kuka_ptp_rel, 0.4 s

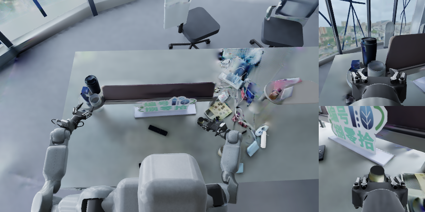R joints 122 -61 -132 67 -5 -6 -65, 538 -358 30, 62 54 -57, 66 -75 0, 47. L joints 61 -31 -29 -83 -47 13 24, 599 446 238, 89 -31 -34, -33 -95 0, 81. Camera 17 -2 1394, 44 -3 -90, -4 -100 1

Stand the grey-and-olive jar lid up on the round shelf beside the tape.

R: PTP_REL {A1 -1.31, A2 0.68, A3 1.17, A4 5.21, A5 0.36, A6 -4.28, A7 -1.09}
R: GRIP(30.8)
L: GRIP(81.7)
